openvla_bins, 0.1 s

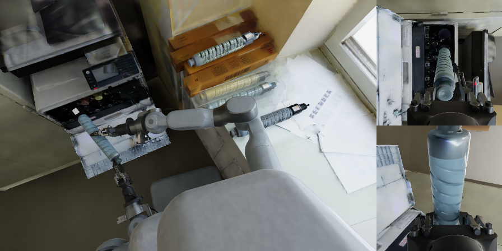R -424 44 865, -95 18 24, -26 -9 -96, 47. L -310 158 814, -48 -83 30, 0 -34 -94, 51. Camera 839, 0 -35 -94

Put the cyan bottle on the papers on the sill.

133 133 126 128 128 128 10 124 139 124 128 128 128 145
